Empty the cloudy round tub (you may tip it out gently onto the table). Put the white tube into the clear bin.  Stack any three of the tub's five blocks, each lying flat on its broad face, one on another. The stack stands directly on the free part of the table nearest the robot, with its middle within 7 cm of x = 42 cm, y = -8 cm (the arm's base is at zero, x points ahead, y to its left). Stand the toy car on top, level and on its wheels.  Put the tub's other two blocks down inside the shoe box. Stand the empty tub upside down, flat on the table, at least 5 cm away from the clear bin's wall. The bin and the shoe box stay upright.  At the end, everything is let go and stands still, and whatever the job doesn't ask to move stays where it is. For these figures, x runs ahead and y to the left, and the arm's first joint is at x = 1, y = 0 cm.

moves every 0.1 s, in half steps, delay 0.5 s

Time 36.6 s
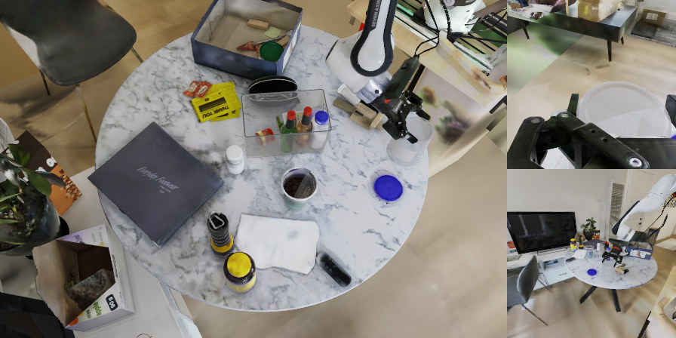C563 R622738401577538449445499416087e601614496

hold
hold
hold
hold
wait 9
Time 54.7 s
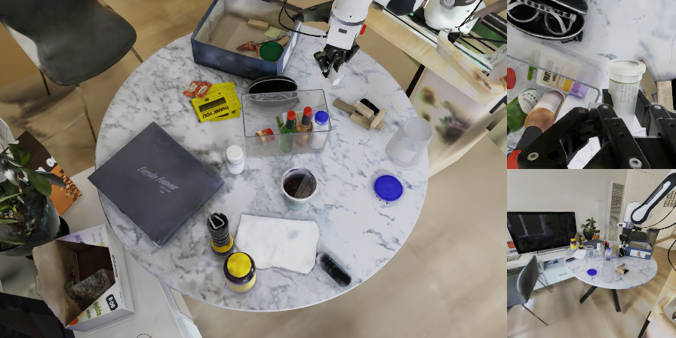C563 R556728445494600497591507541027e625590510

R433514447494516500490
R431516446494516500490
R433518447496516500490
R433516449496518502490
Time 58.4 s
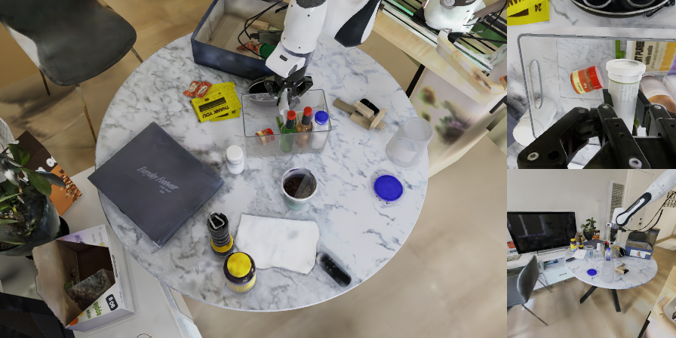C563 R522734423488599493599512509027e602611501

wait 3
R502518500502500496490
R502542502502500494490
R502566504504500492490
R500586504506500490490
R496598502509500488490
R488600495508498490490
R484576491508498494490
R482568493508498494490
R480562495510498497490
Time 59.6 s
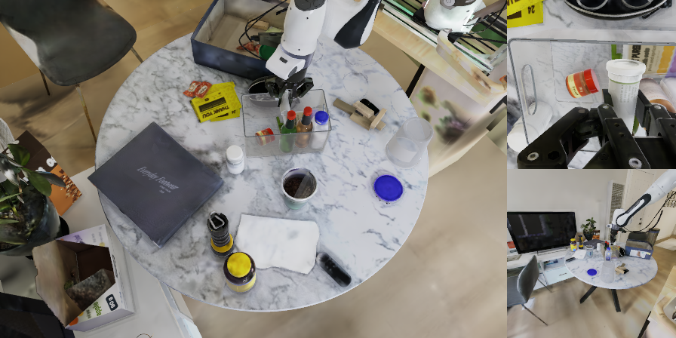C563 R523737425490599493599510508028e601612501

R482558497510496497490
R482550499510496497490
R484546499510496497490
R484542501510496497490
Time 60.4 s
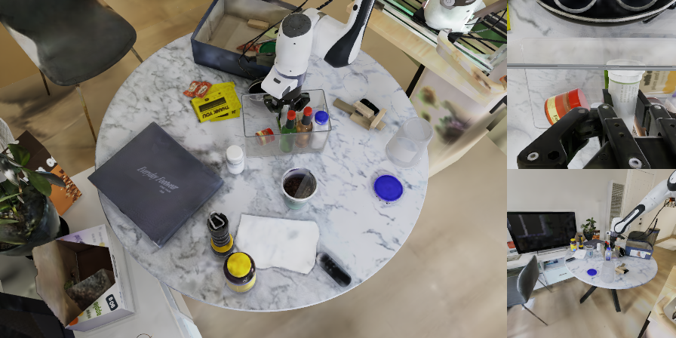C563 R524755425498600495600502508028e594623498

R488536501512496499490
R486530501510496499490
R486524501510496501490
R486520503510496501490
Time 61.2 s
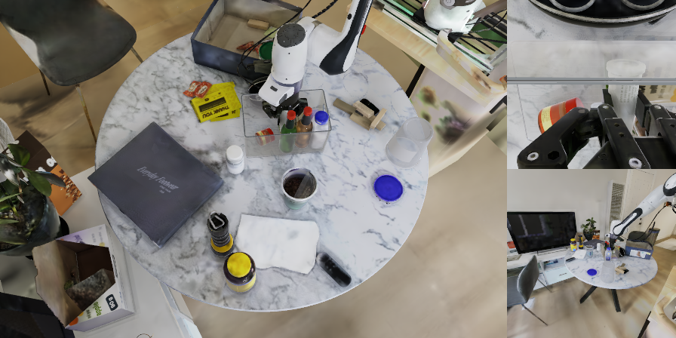C563 R524761425501600496600500508028e592628496

R490512499
R494506500
hold
hold
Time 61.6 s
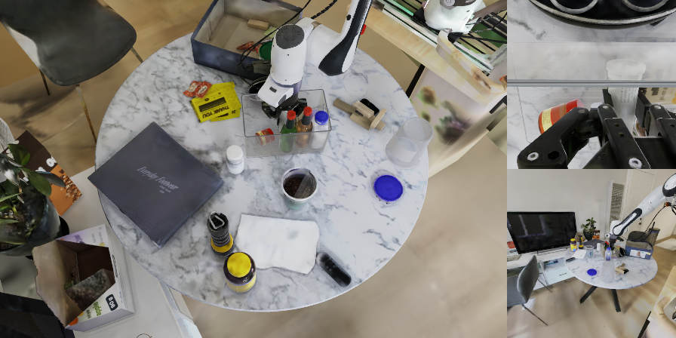C563 R524761425501600498600499508028e592629496

R500496502
R502496502
R504498502
R504498502
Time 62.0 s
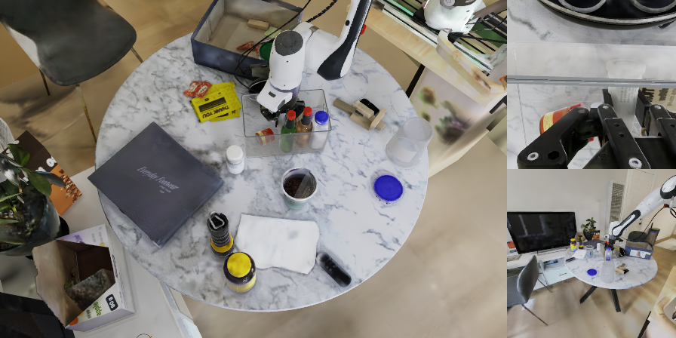C563 R523763425500600500599500510028e592631494

R504498502
R504498502
R504498502
R504498502
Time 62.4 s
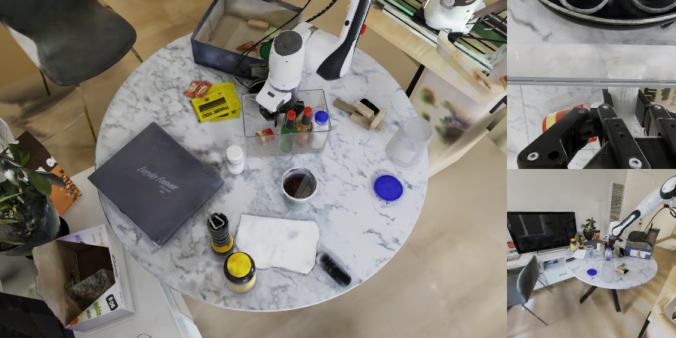C563 R522763425500600501600500509028e592632494

R504498502
R504498502
R504498502
R504496502
R502496500
R500496500
R500496500
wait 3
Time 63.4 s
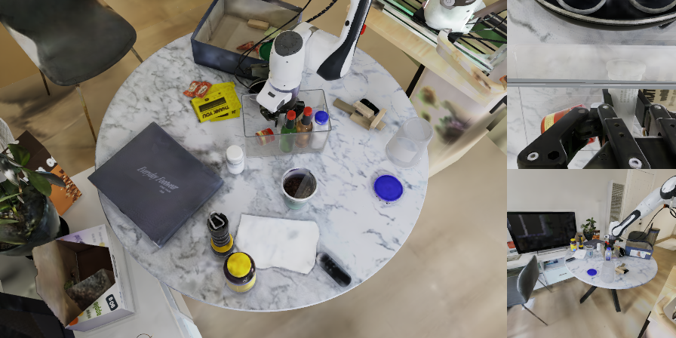C563 R522764425500600501600500509028e592631494

hold
hold
R498500500498500500514
R500500500498500500514
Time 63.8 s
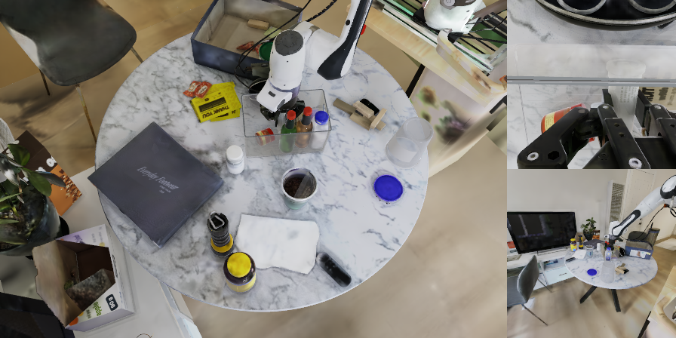C563 R522763425500600501600500509028e592631494

R500500498498500500514
R500500496498500500507
R500500496
R500500496
R500500496
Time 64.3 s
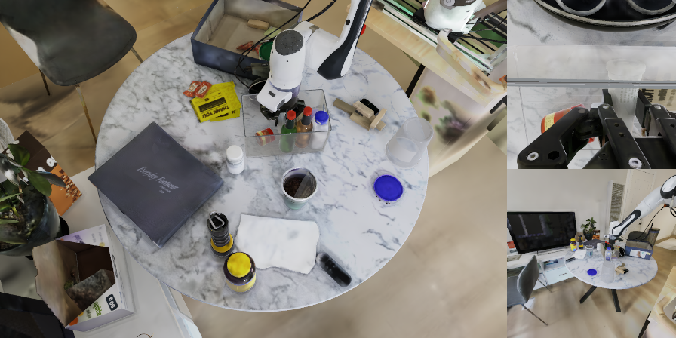C563 R522763426500600501600500509031e592631494

hold
hold
hold
hold
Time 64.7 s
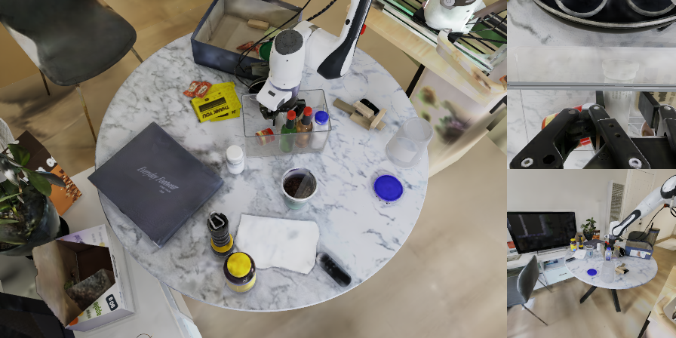C563 R522763426500600501600500509041e592631494

R500472500
R500442500
R502396500
R504362504
R511342511504498496500
R515334515504498494500
R549352519506488494500
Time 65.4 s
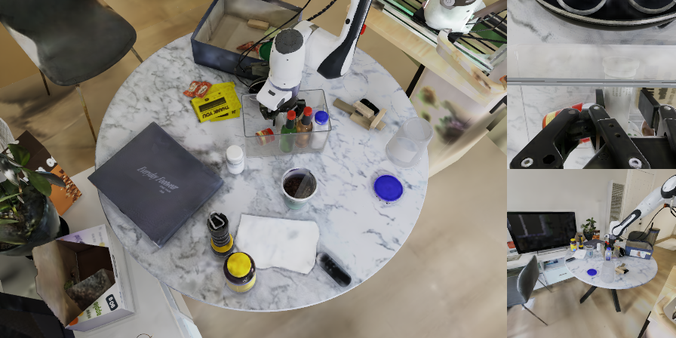C563 R522762425500600500600501509041e592630495

R579372520504478494500
R603428521506472494540
R615472526506468494540
R617504528506468494540
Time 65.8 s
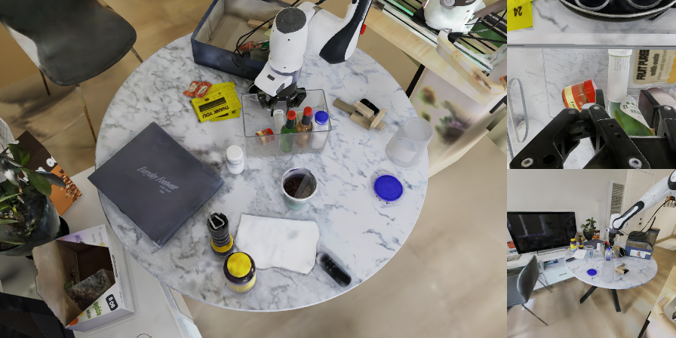C563 R520743423497600498600503507041e596620498

R587512520502474494535
R581516518500474496526
R579514514498474498517
R587516512498470500508
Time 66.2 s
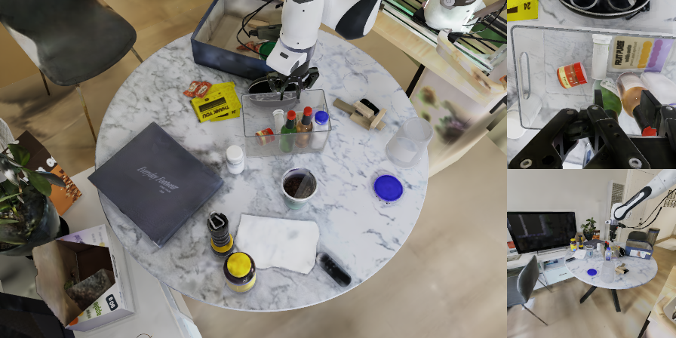C563 R528726423498600499599503516049e604608501

R570510510498476500500
R572508512498474500500
R573508512498472500500
R581512512498470502500
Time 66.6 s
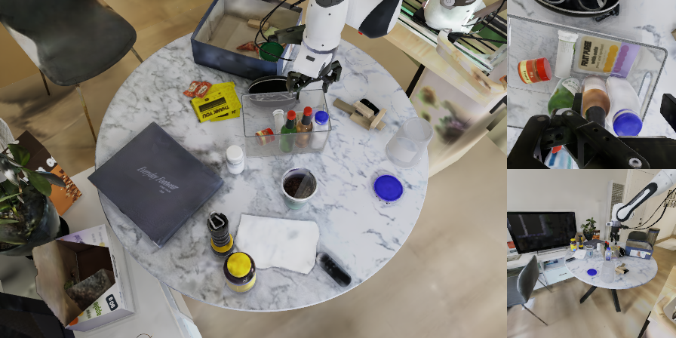C563 R543728426500600501596500529084e610602502

R564508511500476502500
R566508511500476502500
R568508509500472502500
R576512510500468504500
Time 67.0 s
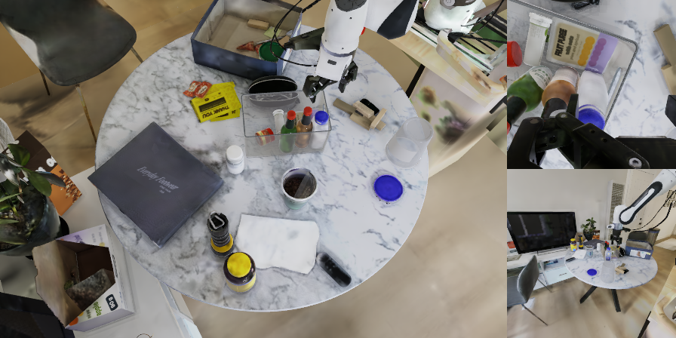C563 R555732427501600501592499540088e614599503

R558508509500474504500e536480492
R560508509500474504500
R564508507500472504500
R576512506500468504500
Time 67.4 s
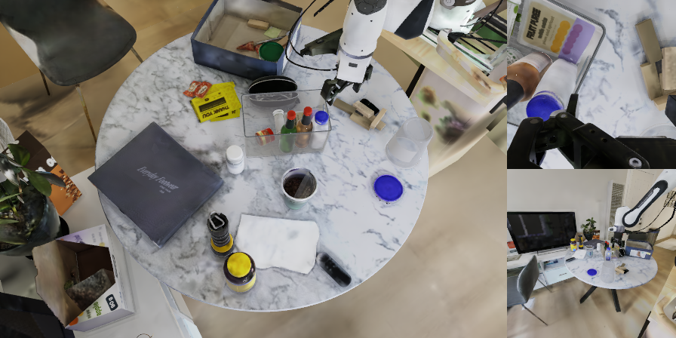C563 R567735428501600500586499550088e617596503

R560506503500474504500
R560512503500474504500
R560516501500472506500
R570524500500468506500
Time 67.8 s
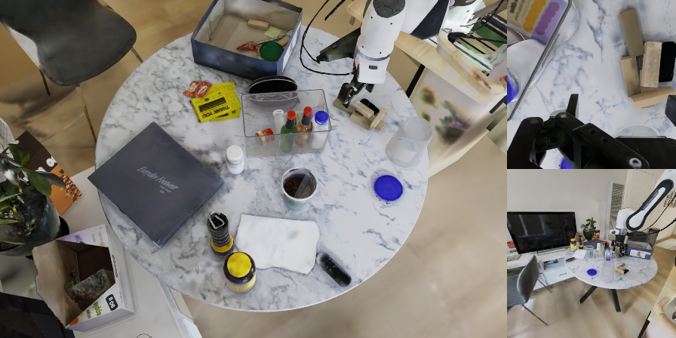C563 R578738429502600500580498560088e621594502

R554518499500476504500
R538536498500482504500
R520548495500488504500
R512560493498490504500
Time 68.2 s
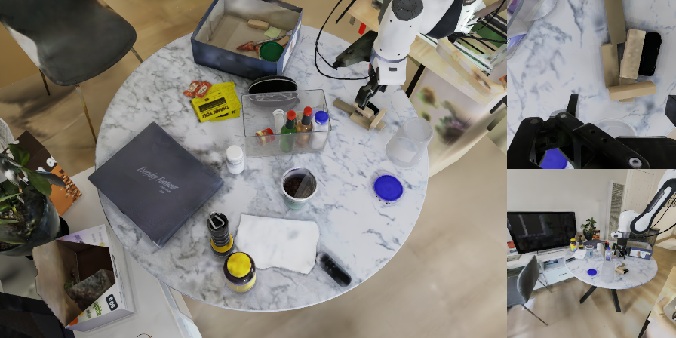C563 R590742431502600500572498569088e624592501

R515564487498494502500
R509550484
R501544482
R491538480
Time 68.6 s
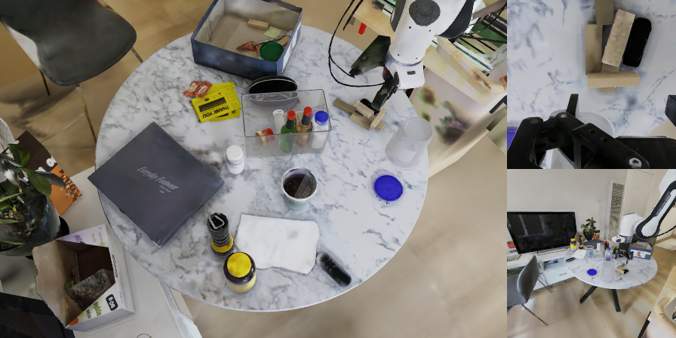C563 R600746432501600501563499578088e624592499

R483536479
R483534479
R483534477
R483532477
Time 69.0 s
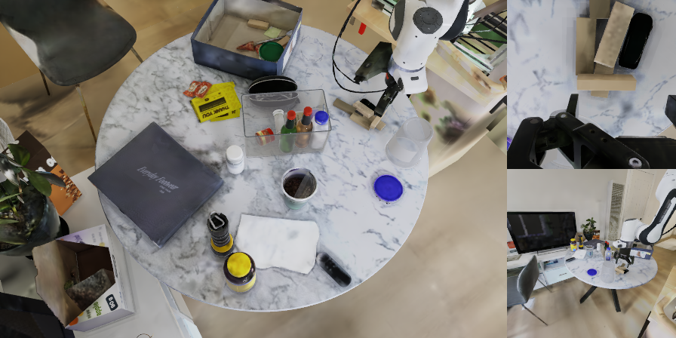C563 R603753433500600501560499580088e621596496

R483530477
R485530479
R485526479
R485520479
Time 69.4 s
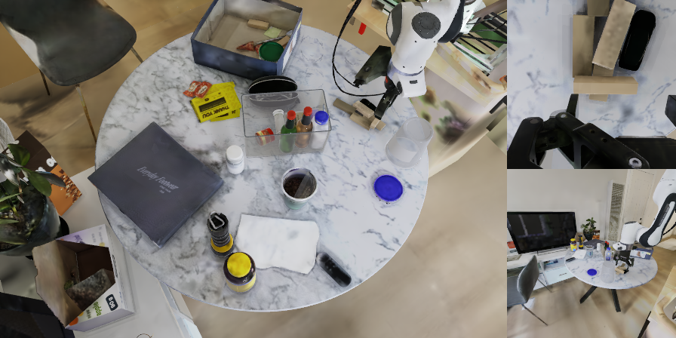C563 R604757434500600501560499580088e618598494

R483516479
R483512481
R483510481
R483510481
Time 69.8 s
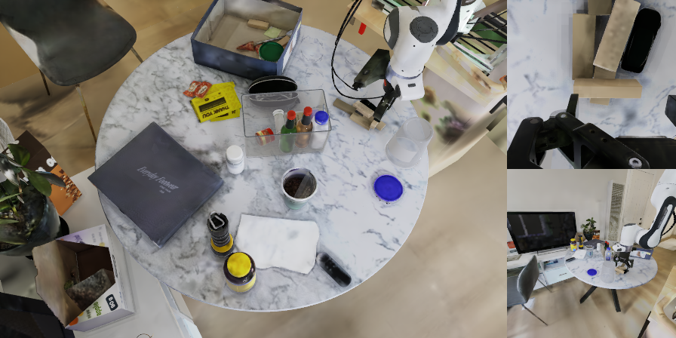C563 R604760433501600501560499580088e616600492

R487510483
R491508488
R496506494
hold
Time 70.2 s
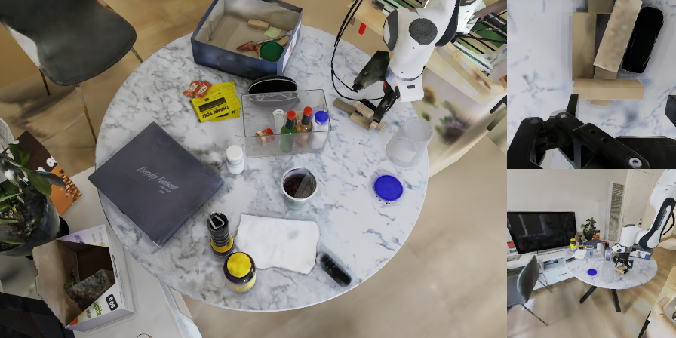C563 R604761433501600501560499580088e615601491

hold
R500496504
R500496504
R500496504
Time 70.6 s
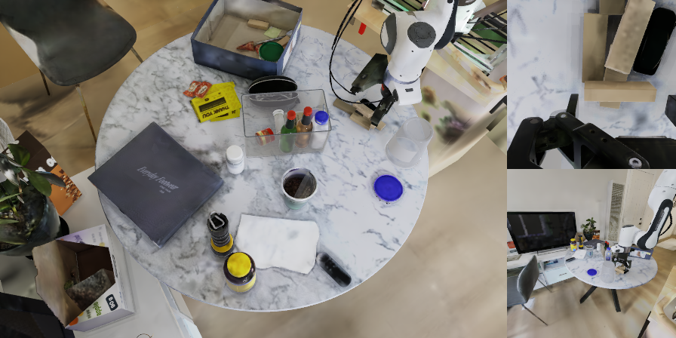C563 R602762431500600500560500580088e615603490

R500496504
R500496504
R500496504
R500496504
R500496504
R500496504
R500496504
R500496504
R500496504
R502498504
R502498502
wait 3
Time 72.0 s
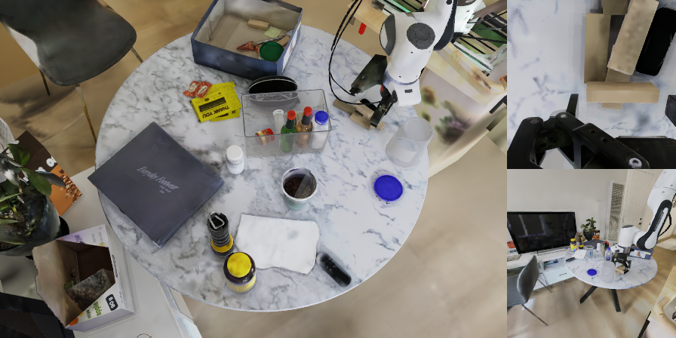C563 R602763430499600500560500580088e614603490

hold
R500510500
R500518500500502498500
R500524500
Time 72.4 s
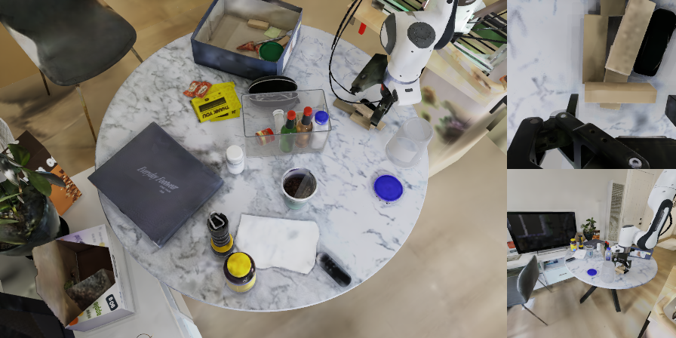C563 R602762431499600500560500580088e615603490

R500524498
R502528496
R502532492
R503534490498502500500
R501534488
R501532486
R499526486
R497522484
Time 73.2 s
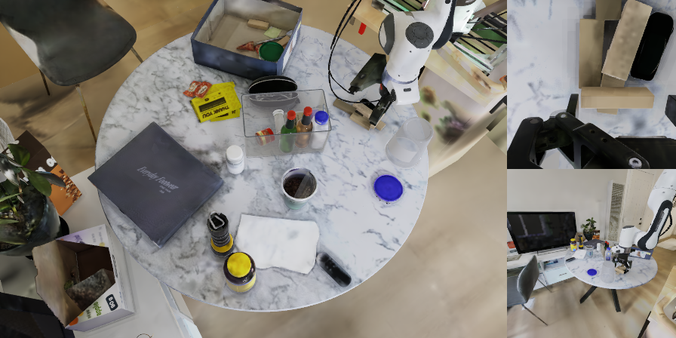C563 R602764432500600501561500579088e614603490

R497520486
R497518486
R497518486
R499516488
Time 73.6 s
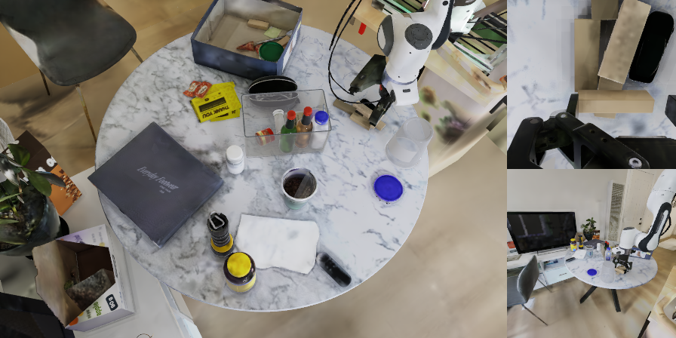C563 R602766433500600500561500579088e613605488

R499512490
R498506494
hold
hold
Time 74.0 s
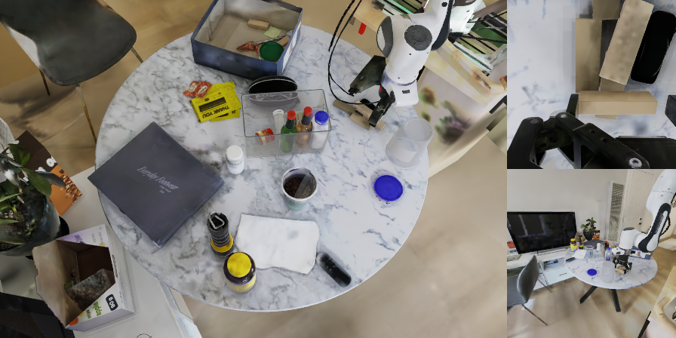C563 R602767433500600500561500579088e613606488

R500496502
R500496502
R502496504
R502496504
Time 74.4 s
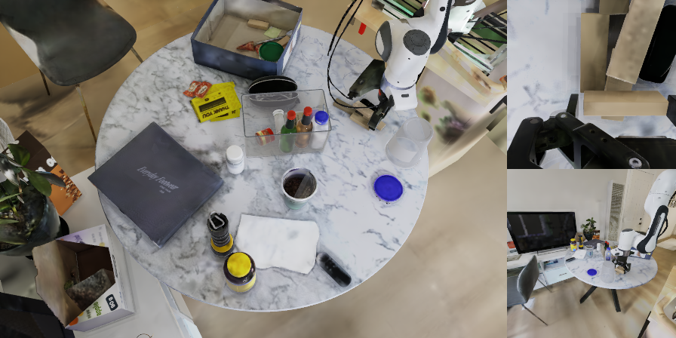C563 R602769431500600500561500579088e612607486

R502496504
R500496504
R500496504
R500496504
R500496504
R500496504
R502496504
R502496502
R500498502
hold
R500500500500502498460
R500500500500502498460
R500500500500502498460
R502500498500500498460
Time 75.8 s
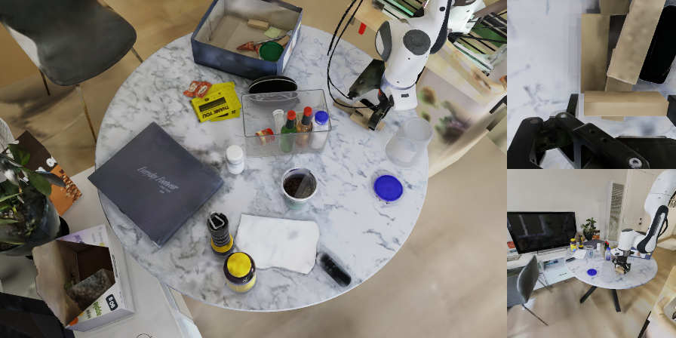C563 R602769431500600500561500579088e612607486

R504502498500500498460
R504502496500500498460
R504502496500500498460
hold
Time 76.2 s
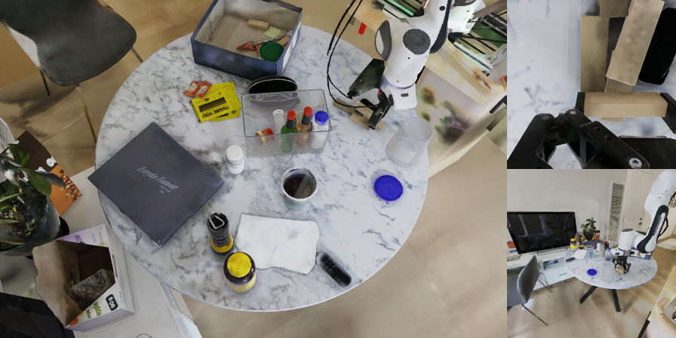C563 R601768431500600500562500579075e612607486

hold
hold
R500504502
R500474502
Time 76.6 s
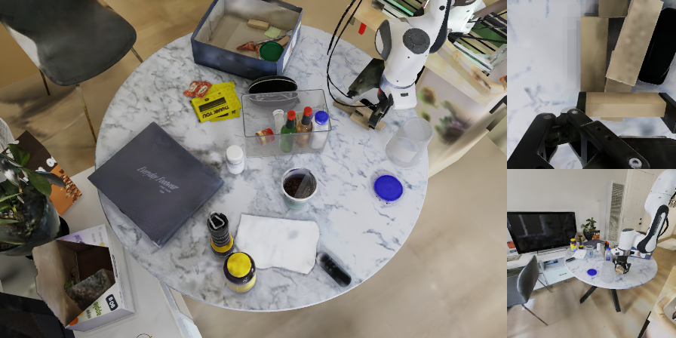C563 R602768431500600500562500579073e612607487

R500444502
R498398504
R493360512504498504490
R479340529506496508490
